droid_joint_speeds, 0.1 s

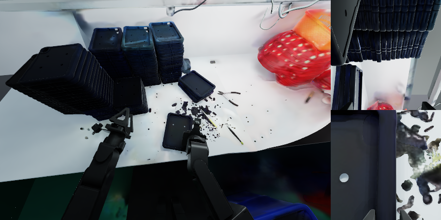R joints 20 -2 25 -107 9 -33 49, 394 -112 19, 64 -11 -76, -17 -99 0, 17. L joints -28 -12 -5 119 98 1 -3, 426 181 178, 97 -23 -1, 1 -1 100, 49. Torso joints 63. Base. Camera 218 26 566, 50 0 -86, 0 -100 0

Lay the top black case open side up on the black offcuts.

[0.00, 0.00, -0.01, 0.00, 0.00, -0.02, 0.00, 0.60, 0.00, 0.00, 0.00, 0.00, 0.00, 0.00, 0.00, 0.50, 0.000, 0.000, 0.000, 0.00]
